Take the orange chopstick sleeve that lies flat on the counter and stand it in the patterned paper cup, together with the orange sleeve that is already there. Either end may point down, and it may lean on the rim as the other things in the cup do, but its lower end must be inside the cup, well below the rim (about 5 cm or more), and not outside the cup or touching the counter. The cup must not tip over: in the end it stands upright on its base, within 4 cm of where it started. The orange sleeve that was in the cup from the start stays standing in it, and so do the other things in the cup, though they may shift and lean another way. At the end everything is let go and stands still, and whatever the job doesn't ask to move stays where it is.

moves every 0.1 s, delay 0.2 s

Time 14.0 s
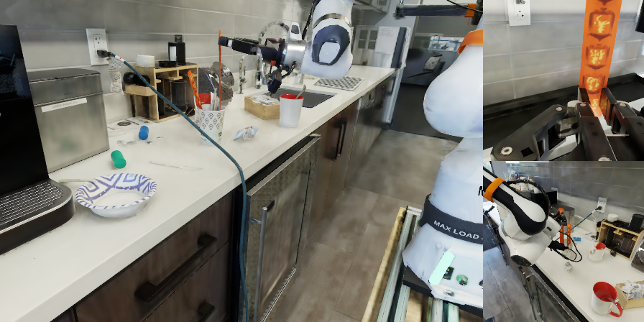C523 R484510483401485505495504400018e591444396

R500573504499502489490
R501573504499502488490
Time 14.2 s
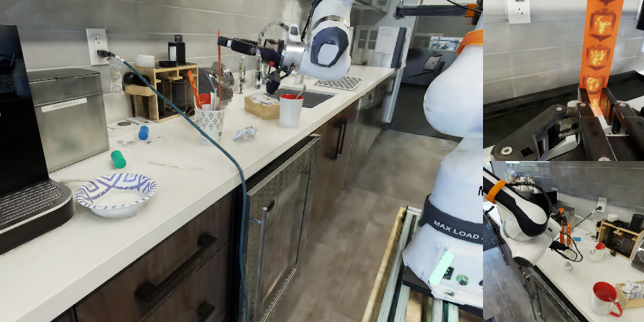C523 R483510483401484504495504400018e590445397

R501573504499502488490
R501573504499502488490
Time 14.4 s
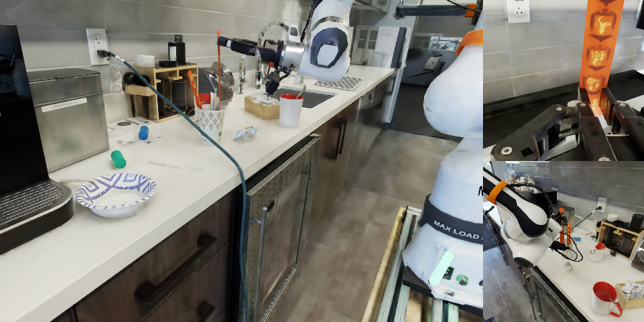C523 R483510483401484504495504400018e590445397

R501573504499502488490
R501573504499502488490
R501573504499502488490
R501573504499502488490
R501573504499502488490
R501573504499502488490
R500500500500500500490
hold
R500499500
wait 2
R500496500
R500491500
R501488501500500502490
R502486503500500503490
